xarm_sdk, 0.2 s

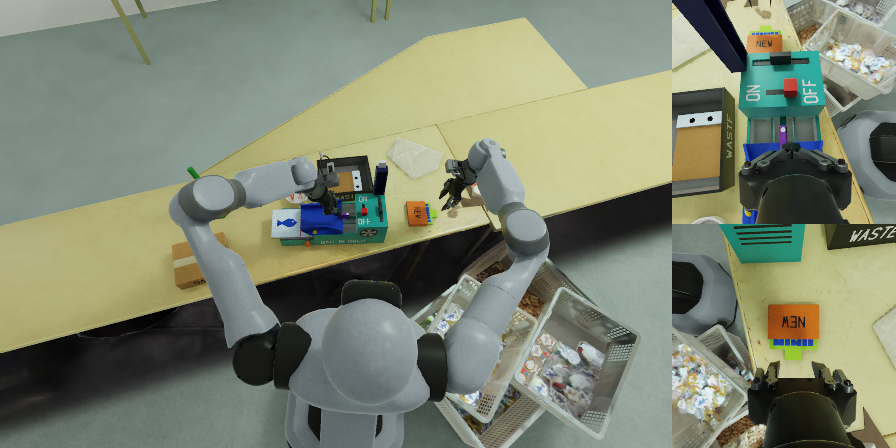R 629 -318 80, -2 21 -98, 100 7 0, 53. L 528 65 123, 4 -41 -91, -100 -9 0, 0. Camera -95 41 1249, 46 3 -89, 6 -100 0
right.set_servo_cartesian([629.5, -317.8, 80.4, -180.0, -12.0, 94.3])
right.set_gripper_position(499)
left.set_servo_cartesian([528.5, 65.4, 122.8, 179.9, -24.6, -84.8])
left.set_gripper_position(0)

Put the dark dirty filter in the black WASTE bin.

right.set_servo_cartesian([629.1, -316.1, 78.9, -180.0, -12.2, 94.3])
right.set_gripper_position(508)
left.set_servo_cartesian([526.6, 48.5, 160.4, 179.8, -26.6, -84.3])
